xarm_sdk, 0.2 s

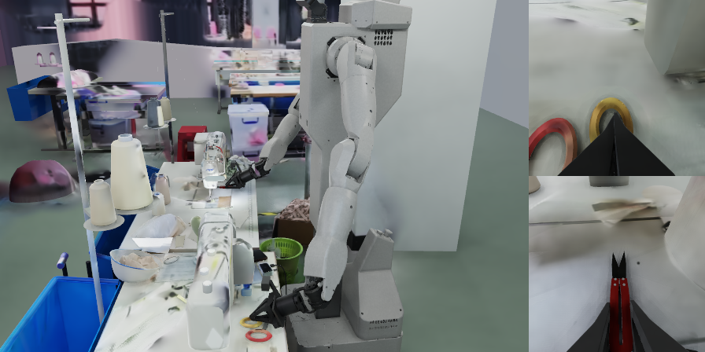R 442 -357 14, 86 -19 -48, -21 -98 1, 18. L 443 716 3, 86 -24 -46, -27 -96 -1, 0. Base. Camera 583 1871 879, -14 -93 -34, -99 15 0
right.set_servo_cartesian([441.9, -356.5, 13.8, 178.7, -61.2, -11.1])
right.set_gripper_position(175)
left.set_servo_cartesian([443.1, 715.9, 3.3, -178.5, -62.8, -17.2])
left.set_gripper_position(0)
base.move(0.0, 0.0, 0.0)

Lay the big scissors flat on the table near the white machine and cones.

right.set_servo_cartesian([442.8, -357.7, 16.0, 179.0, -60.8, -11.4])
right.set_gripper_position(0)
left.set_servo_cartesian([423.1, 723.0, 3.4, -177.6, -62.9, -18.0])
